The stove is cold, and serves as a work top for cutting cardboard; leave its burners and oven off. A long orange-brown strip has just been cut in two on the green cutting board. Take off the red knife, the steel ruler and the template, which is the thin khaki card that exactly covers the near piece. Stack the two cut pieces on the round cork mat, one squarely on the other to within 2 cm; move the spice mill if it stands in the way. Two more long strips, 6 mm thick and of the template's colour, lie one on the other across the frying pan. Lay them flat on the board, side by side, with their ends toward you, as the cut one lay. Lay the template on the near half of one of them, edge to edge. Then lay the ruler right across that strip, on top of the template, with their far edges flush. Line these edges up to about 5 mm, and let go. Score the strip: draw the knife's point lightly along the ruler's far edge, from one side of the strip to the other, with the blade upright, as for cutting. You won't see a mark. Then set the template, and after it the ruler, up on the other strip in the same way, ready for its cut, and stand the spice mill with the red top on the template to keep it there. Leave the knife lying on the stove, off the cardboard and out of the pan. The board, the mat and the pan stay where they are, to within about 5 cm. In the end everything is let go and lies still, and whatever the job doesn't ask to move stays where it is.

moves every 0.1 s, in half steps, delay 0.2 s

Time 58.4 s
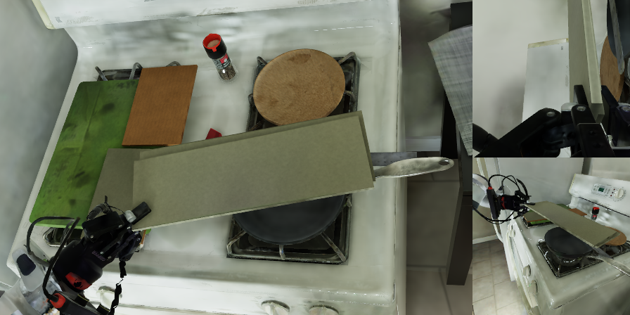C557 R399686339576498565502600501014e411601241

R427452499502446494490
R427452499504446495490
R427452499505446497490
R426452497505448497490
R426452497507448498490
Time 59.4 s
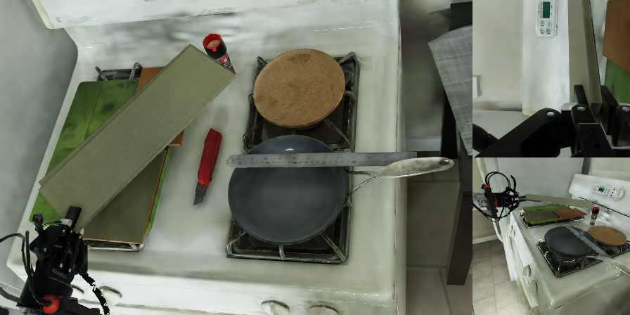C557 R368685341518499598503600501014e420596231

R433454508507450501490
R435456508509452502490
R444474507509458502490
R454494507506464502490
R465516506505472504490
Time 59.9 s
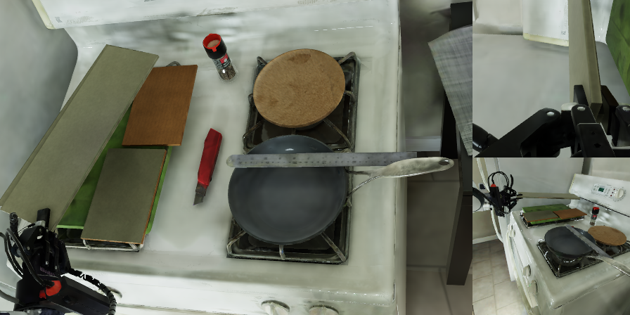C557 R353686342484499599502600501014e423595230

R473528509503478502490
R480526512503484502490
R482518514505488504490
R485506516506490505490
R484494518509492505490
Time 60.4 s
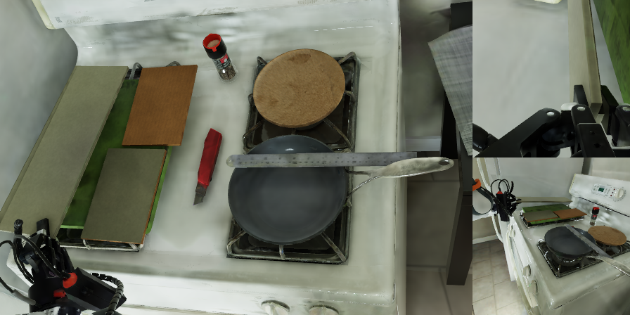C557 R349697341470503595502600498014e421597234

R484484520511494506490
R484476520512494504490
R487470520513496506490
R487470520513496506490
R487472520511496506490
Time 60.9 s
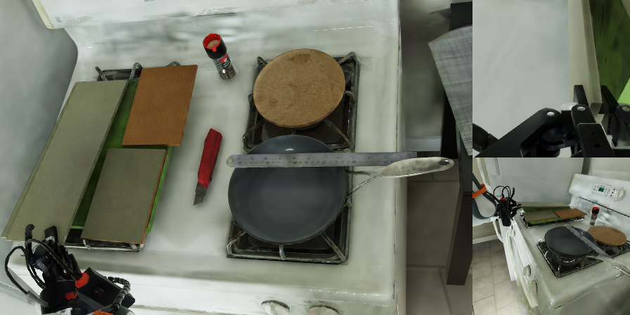C557 R348703341465505594502600496014e418598238

R487476520511496506490
R488474519511496506490
R489474517509498505490
R489472517509498505490
R490470515509500505490
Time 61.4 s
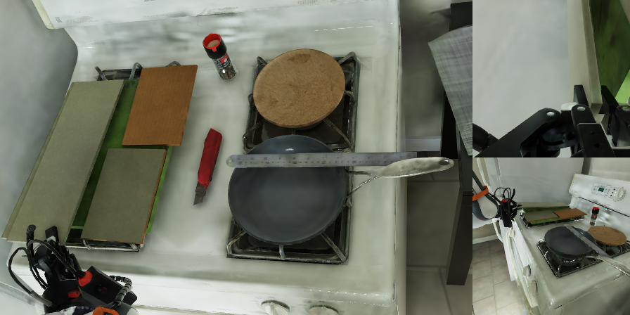C557 R347704342463504593502600496014e417599240

R492470517509500505490
R492470517509500505490
R493470515509500505490
R496474512508500503490
R498480506
R499488502
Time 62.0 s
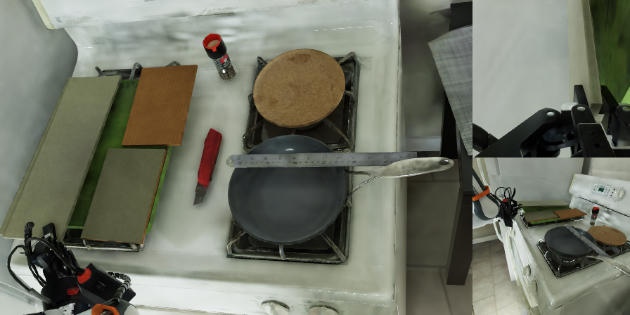C557 R346701344463501593500600499014e416599240

R501494498
R502496497
R501498496
R501498496
R501498496
R501498496
R502498497
R502498497
R501498496
R501498496
R502498497
R500500497
R500504497
R498512499
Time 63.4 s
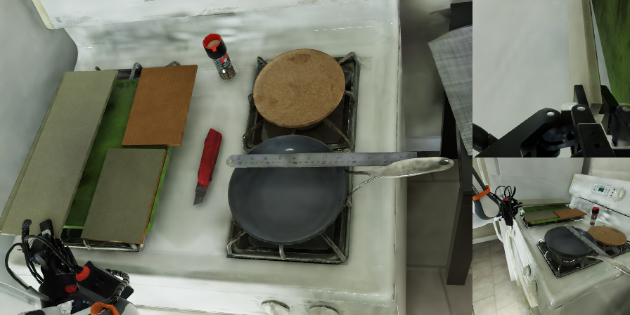C557 R346700344463500593499600500014e416599240

R498518499498498499490
R497526500
R496532502497498500490
R496536505493498502490
R495540506490498503490
R495538509488498503490
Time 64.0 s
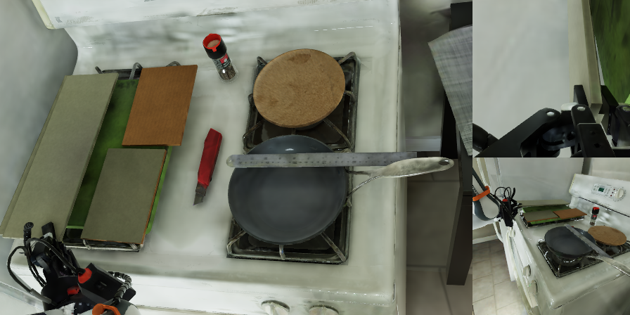C557 R346703343462501592500600499014e416599241

R497538510485500503490
R497538510482500504514
R496540512478500503500
R497546510473500505500
R499546512472500503496
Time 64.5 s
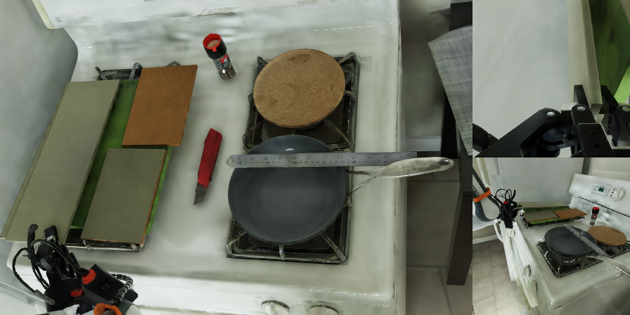C557 R346705342461504592498600495022e416600242

R500544510473500505491
R501542508475502503494
R501538508478502503500
R501536506480502502500
R501532506483502502500
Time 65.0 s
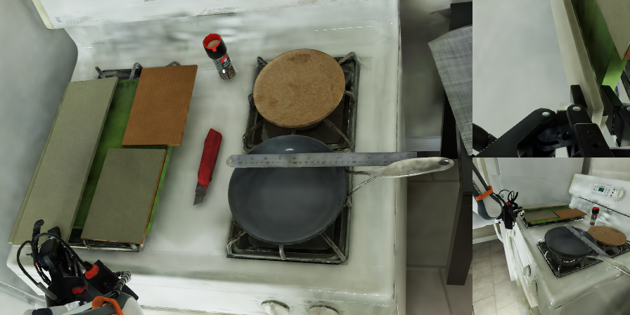C557 R345709343461511591497599486020e416600242

R501528506484502500500
R501528506484502500500
R501526506486502502500
R502526507486502502500
R502522507489502501500
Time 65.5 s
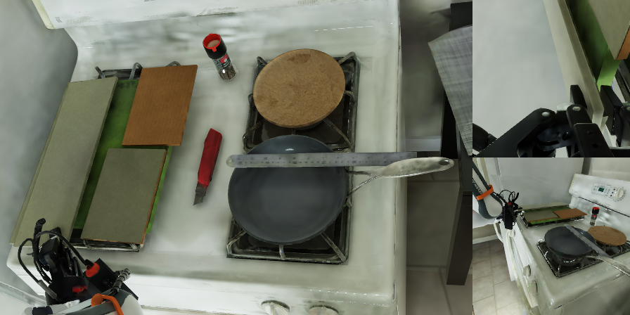C557 R345710343461514591496599483020e416600242

R501518506493500499500
R500514503
R499512502
R497512500
R497510500
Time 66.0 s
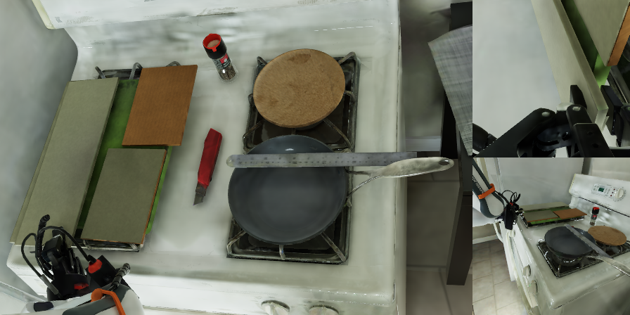C557 R346712344461517590495598479020e416600243

R497508500
R498506499
R498504499
R498502499
hold
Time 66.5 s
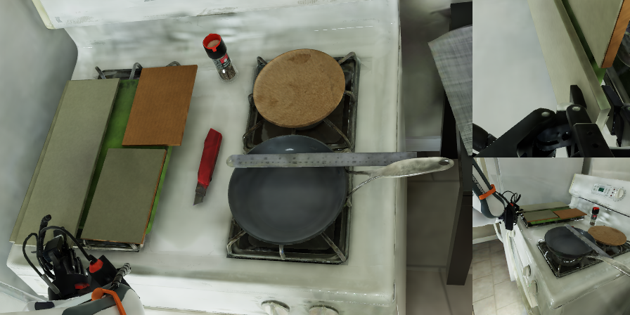C557 R346712344461518590496598479020e416600243

hold
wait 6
R500502497500500500509
R500502497500500500509
R498502499500500500507
hold
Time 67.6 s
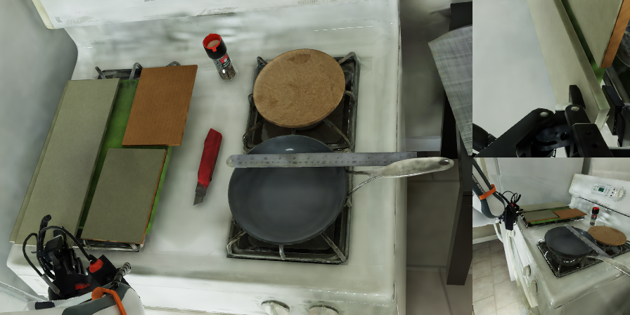C557 R345713344461518590496598478029e416600243

R500494500
R500494500
R501494498
R501494498
R501494498
R501494498
R501494498
R501494498
R501494498
R501494498
R501496498
R501496498
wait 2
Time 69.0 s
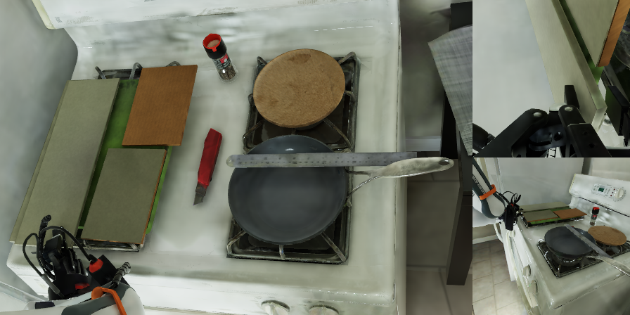C557 R345713344460518590496598479029e416600243

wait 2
R502500497
R504500495
R506500489
R508500483
R509500472
R513498461
R514498453
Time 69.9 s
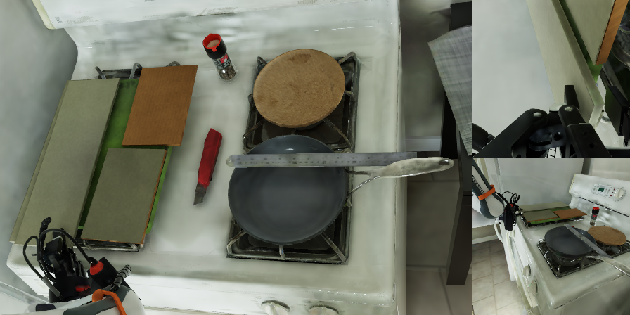C557 R346713341460518590496598479029e416600242

R515496448
R518494448499504502500
R518492451
R523488457494512498505
R527484465489520494505
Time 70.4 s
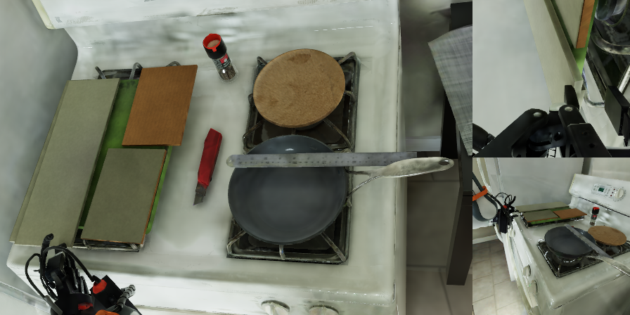C557 R349713333462519591495597478029e419598237

R531478476483530489512
R532474482477536487508
R532472485474540485513
R529470490471542485506
R525472491470540486508
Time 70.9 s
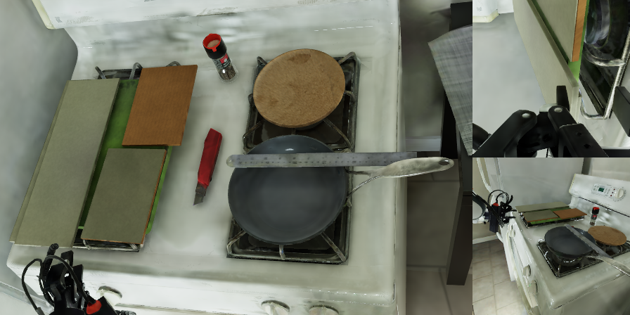C557 R356710329482528595494596471043e423595230

R523474493470540486500
R524482501466534488500
R525488510462528490500
R532496528457516497505
R536502541455508502505
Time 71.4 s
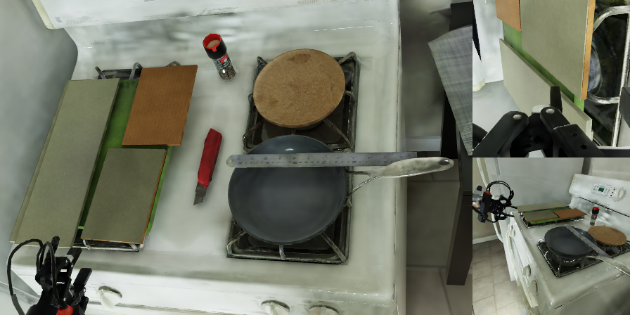C557 R364706327512544589490590457051e428594224

R534502544461502505500
R528502542468498505500
R518504535472496506500
R512504530475494506500
R508502529478494505500
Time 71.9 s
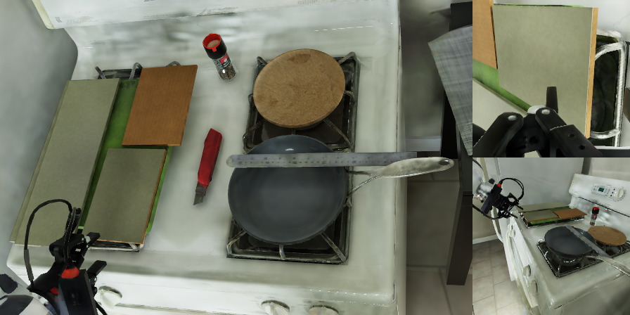C557 R372706332516563576486577438056e431593223

R506500528482494504500
R501498524486494504500
R500498523488494503500
R501500524486494504500
R503500525486494504500
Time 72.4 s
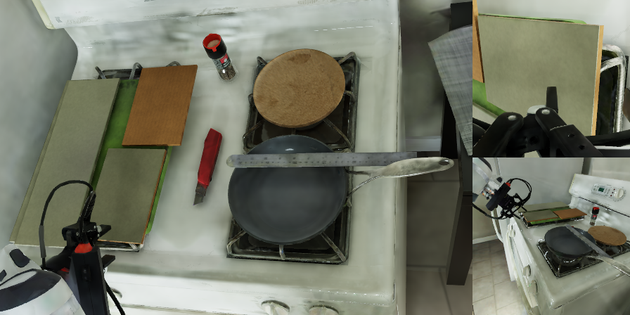C557 R375707335515571569485570431056e433593224

R500498526489494504500
R497496523492494504500
R492496519495494503500
R489498517498494503500
R489498517
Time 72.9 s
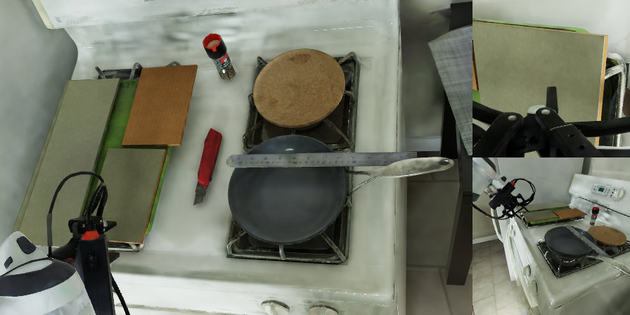C557 R377708336514575565484566427056e433593225

R489498517
R493498515
R494502513
R495504506
R495506503
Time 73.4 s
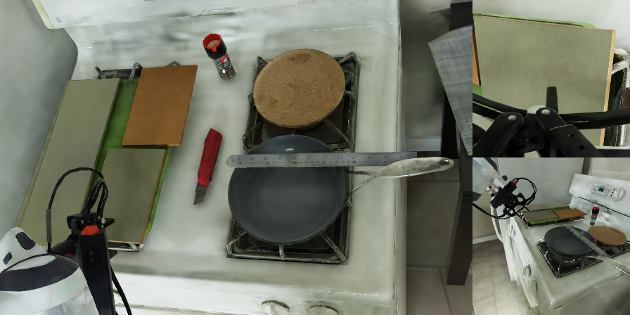C557 R376707338512575565485566426056e433593225

R497504500
hold
hold
hold
hold
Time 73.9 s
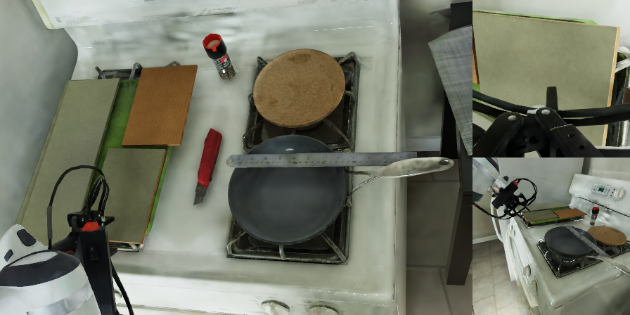C557 R376708338511576564486565426056e432594227

R500500500
R500504503
R501512508
R503520515
R504524521
R503524522
R501520524
R501514518
R499512517
R499512517
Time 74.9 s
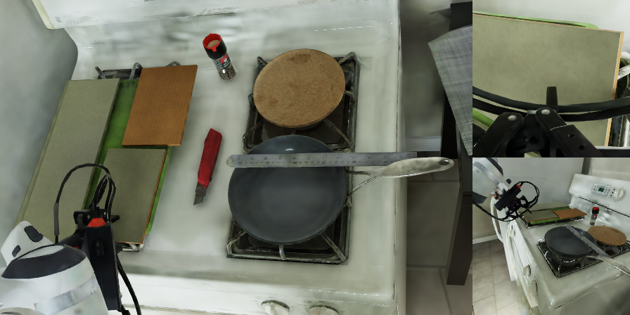C557 R376712341512576563486564425056e430594230

R500512516
R502510514
R501508511
R500506510
R499502507
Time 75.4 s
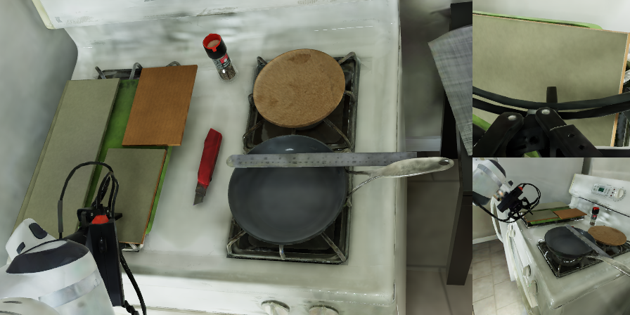C557 R377713343512576563487564425056e429595232

R499502507
R501500506
R501500506
R501500506
hold
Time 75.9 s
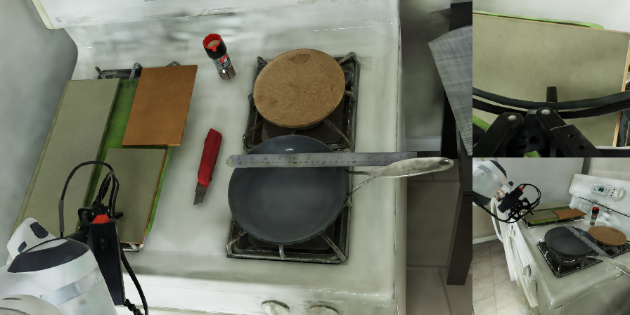C557 R376714343512576564486565425056e429595233

hold
hold
hold
hold
R501500498500500500460
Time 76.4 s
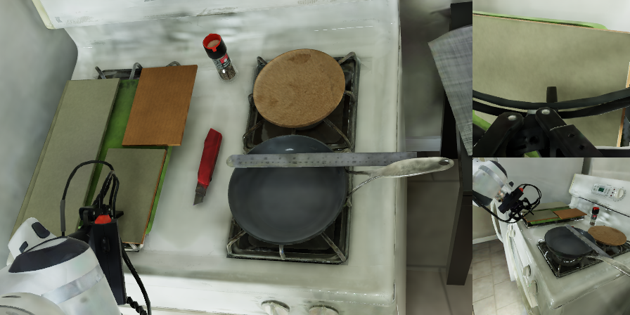C557 R376714344511575565485566426056e429595233

R501500498500500500460
R501500498500500500460
R501500498500500500460
R501500498500500500465
R502506494498502499467
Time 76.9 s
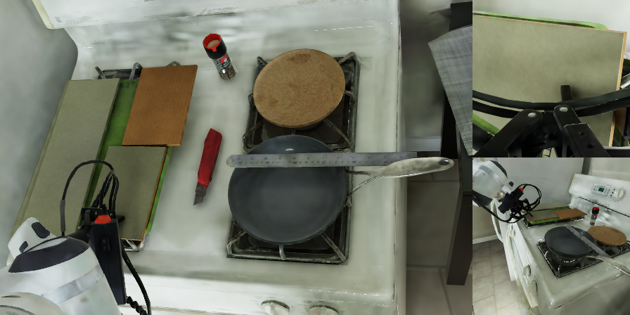C557 R376713344511575565486566426033e429595233

R503508492498502499468
R503508492498502499468
R503508492
R503508492
R503508492
R503508492
R503508492
R503508492
R503508492
R503508492
R503508492
R502508494
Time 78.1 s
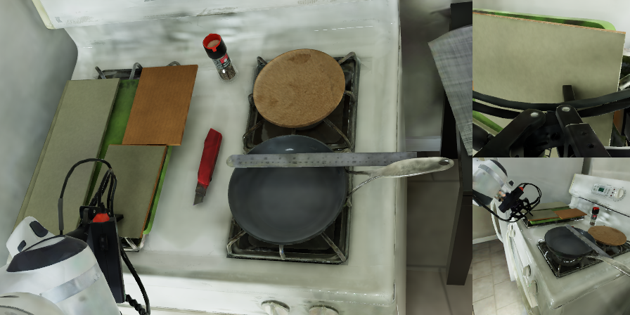C557 R376713344512575565486566427032e429595233

R501506496
R501506496
R501506496
R501506496
R501506496
R501506496
R501506496
R501504496
R501504496
R501504496
R501504496500500500490
R499502494504500501490
R499500492514500498490
R499498492521500496490
R497494490529500495490
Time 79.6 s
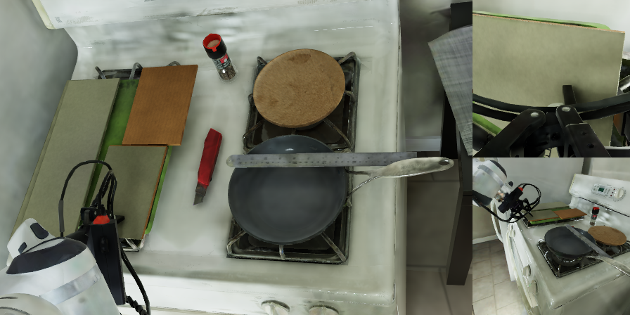C557 R377714344513573567486568428032e428595233

R496492489535500494471
R494492488541498494472
R493490489543498493475
R491490493546496493477
R488490496547496492479
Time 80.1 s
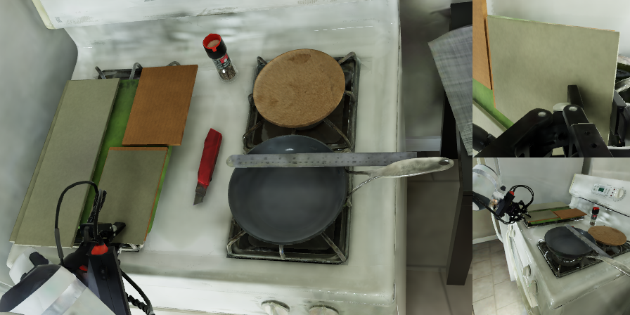C557 R378713341517556581489583445022e426595233

R484490500546496493481
R482490504546496493483
R480492510537494496484
R479492511528494497486
R477492513517494498487
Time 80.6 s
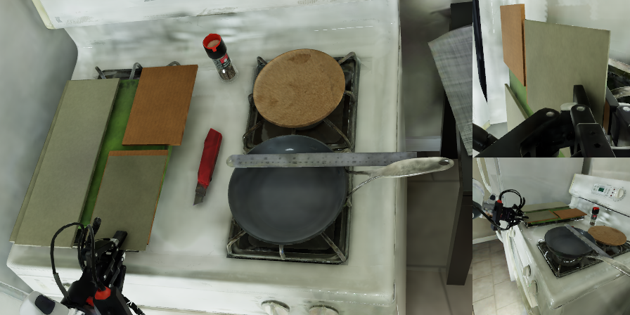C557 R379713339520530593494596471014e421596234

R479492514510494500488
R479492514504494501488
R479492514503494502490
R479492514
R479492514
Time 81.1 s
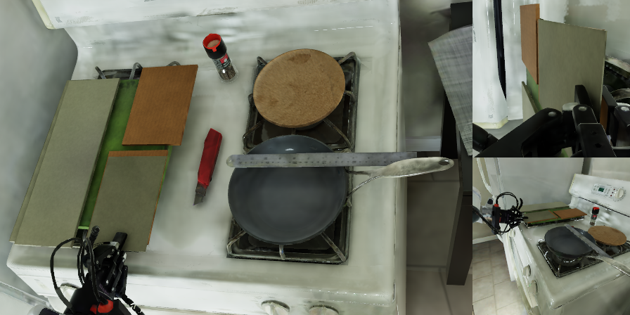C557 R379713339521523595495597477013e418598237

R479492514
R483492512
R486494512
R490494510
R495496506
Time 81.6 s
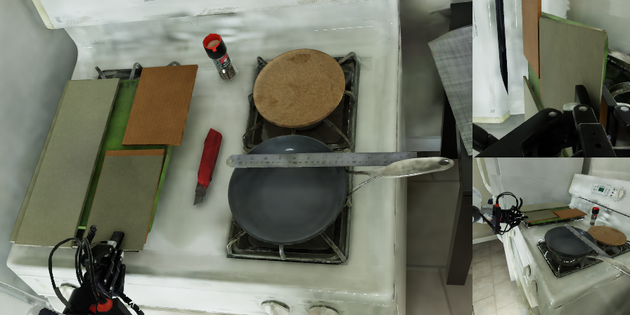C557 R377712340518522596495598478012e417598237

hold
hold
hold
hold
R503500500498500499515
R503500500498500499515
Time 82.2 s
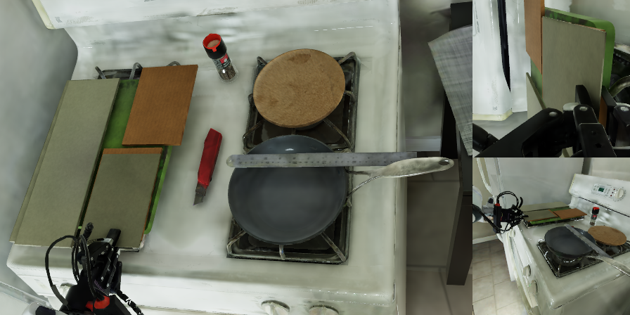C557 R376712341518522596495598479012e417598238

R501500498498500499515
R503494500501502498507
R503492500
R503492500
R503492500
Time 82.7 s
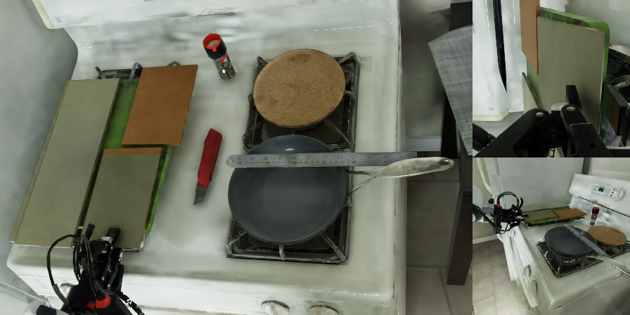C557 R376713341518523596495597478027e417598238

R503492500
R503492500
R503494500
R503494500
R501494498
R501496498
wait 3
R498500493
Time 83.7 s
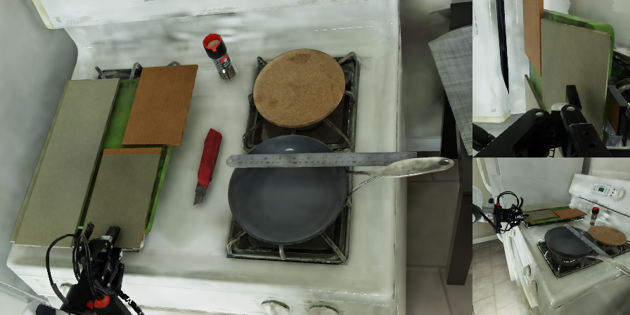C557 R376712341519522596495597478027e417598238

R497500490
R496500482
R497500475
R498498468503498500500
R499496466507496498500
R502496471506496499500
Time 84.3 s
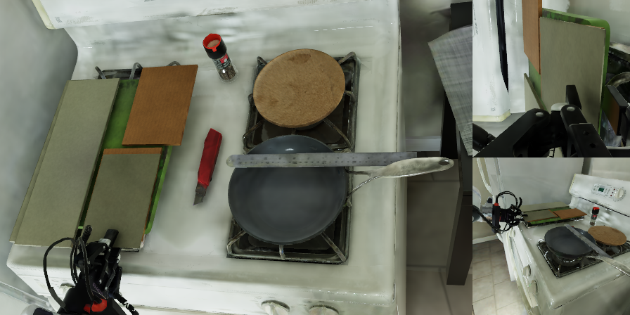C557 R375712338519522596495597478027e417598237

R503496477514496498491
R504494482521494499491
R501496486523492500490
R496504489522490502500
R494510495515492504500
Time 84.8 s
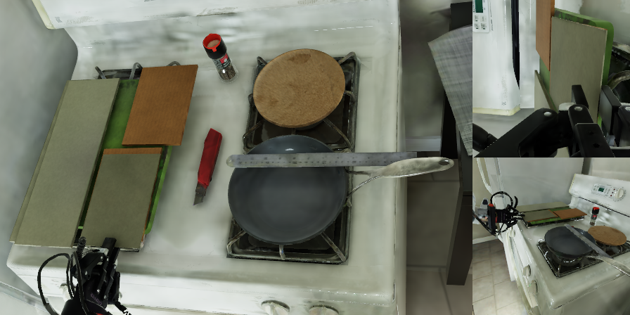C557 R375710335518513597500599487017e416598236

R491512498509492505500
R492510501506492505500
R490508503503494505500
R492508507503494505500
R497508508502496504500
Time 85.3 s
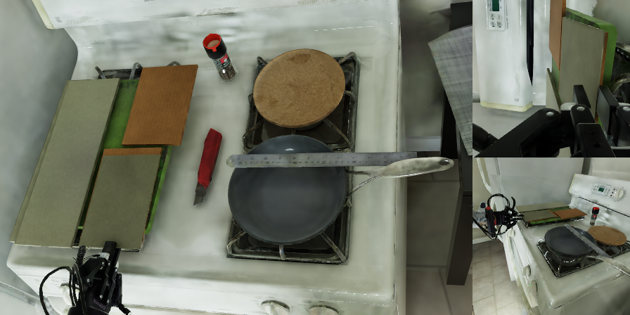C557 R375710334517508598500600492015e413599238

R500508510
R502506514
R502504514
R503504515
R504504514
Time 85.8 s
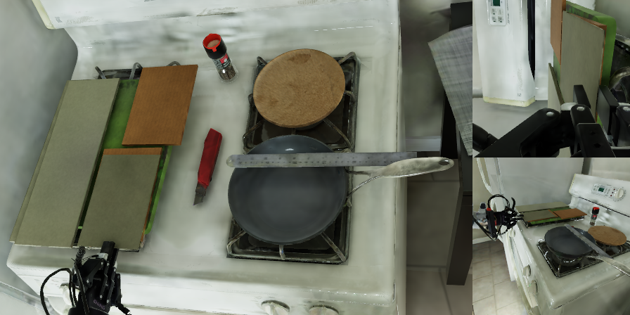C557 R374710334515507599499600493015e413600239

R504506514
R503506512
R503506512
R503506512
R501504508
R499504504
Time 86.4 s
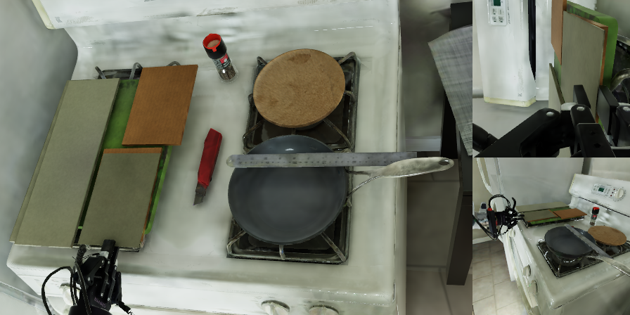C557 R375710336515506599499600494015e413600239

hold
hold
hold
hold
R500502497499498502486
R500502497499498502486
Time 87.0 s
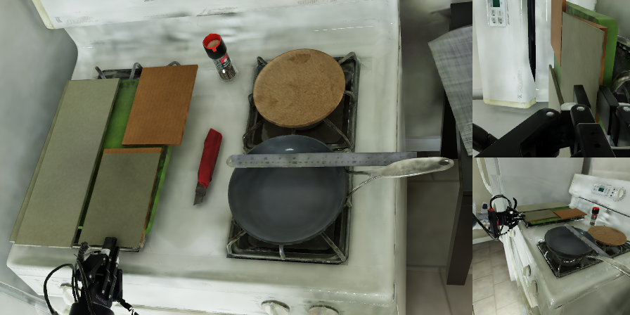C557 R375711336515506599499600494014e412600240

R500502497498498499488
hold
hold
hold
hold
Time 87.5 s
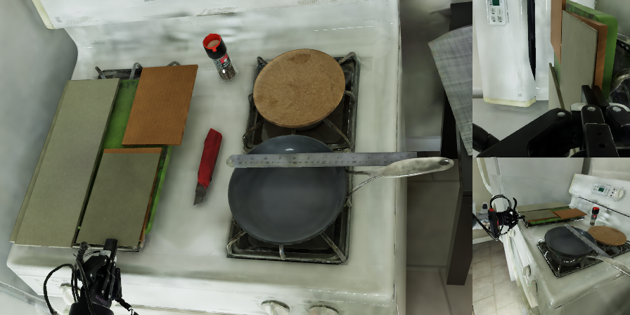C557 R375711336514507599499600494002e412600240

hold
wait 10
R502494501
R502488501502502501498
R502474501504502501498
R500462500507502501498
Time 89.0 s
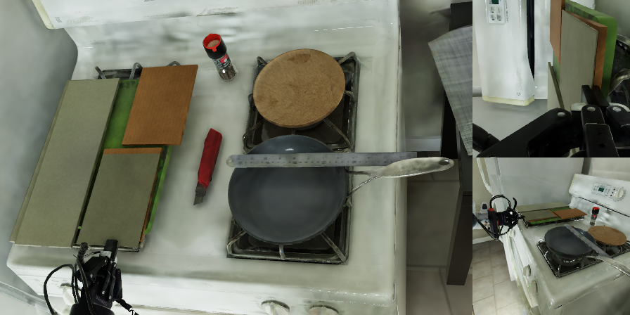C557 R375711336514507599499600493002e413600239

R493452499508502499498
R483444499511502499498
R454450497510502500498
R427458493508502499498
R435468495507504501498
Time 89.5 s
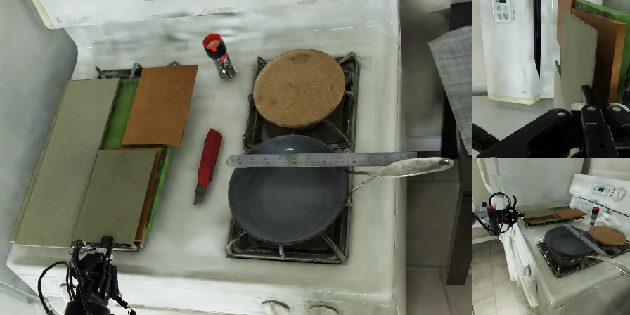C557 R373706336513505599499600495002e414599237

R424476496507504501498
R419486500507506501498
R425492502507506498498
R422496502507506498498
R428496501508508499498
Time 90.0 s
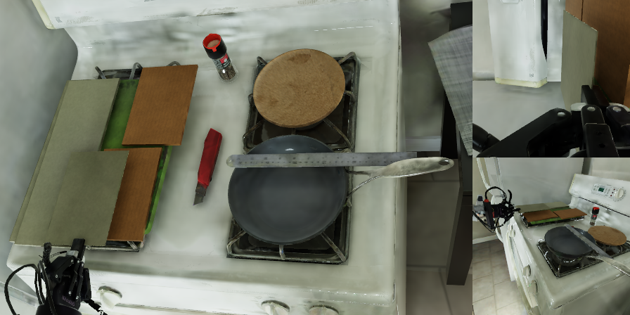C557 R360703335511506599499600494002e412600237

R432494502508508499498
R442492500508508499498
R452494500508508499498
R462496500507508498498
R467496500507508498498
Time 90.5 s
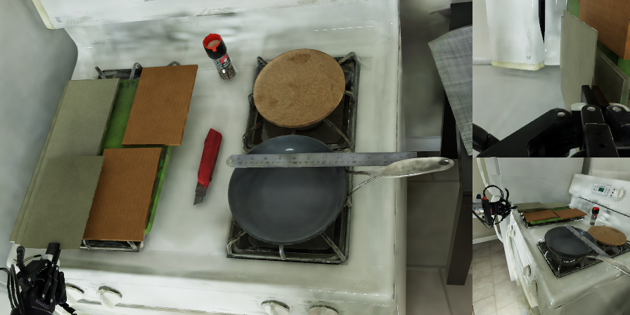C557 R348703335511506599499600494002e407602240

R472496501506508499498
R474496500506508499498
R478494498506508499498
R481498498504506501498
R484502498503506500498
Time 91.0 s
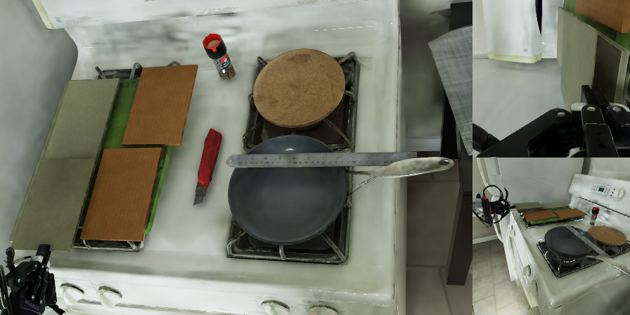C557 R343704335511507599499600493002e404604241

R488502499503506500498
R491500498503506500498
R493498499504506501498
R493496499504506501498
R493496499504506501498
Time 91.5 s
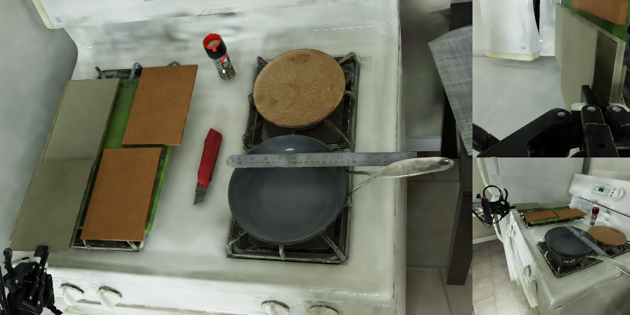C557 R342705335510508599499600492002e403605242

R493496499504506501498
R494496498504506501498
R497494498506504499498
R498496499
hold
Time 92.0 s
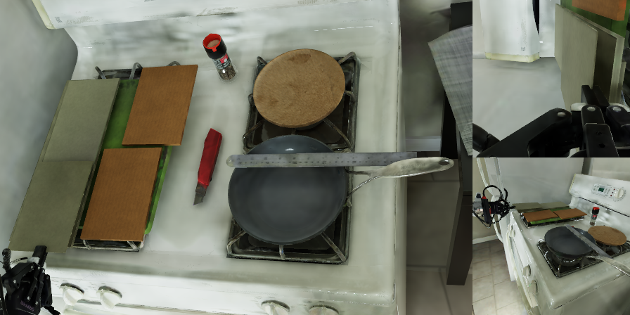C557 R341705335512507599498600493002e402605242

hold
R503496500
hold
hold
hold
